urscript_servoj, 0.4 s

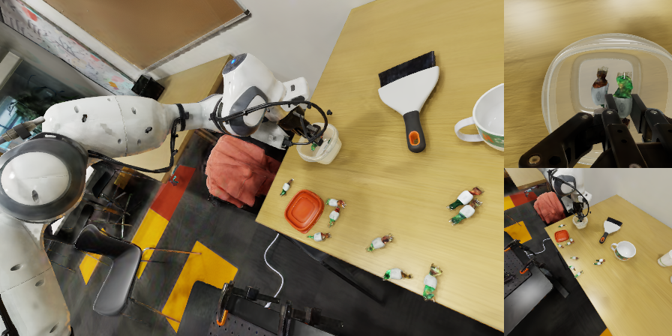R joints 10 48 -17 -97 20 143 7, 662 -67 56, 0 0 -100, 44 90 0, 20. Camera 239 -514 631, 37 72 -59, 26 -69 -67
servoj([0.1682, 0.8400, -0.2990, -1.6870, 0.3499, 2.4890, 0.1172])
rq_move(197)

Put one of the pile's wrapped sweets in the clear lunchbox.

servoj([0.1856, 0.7818, -0.3188, -1.7166, 0.3339, 2.4594, 0.1264])
rq_move(159)
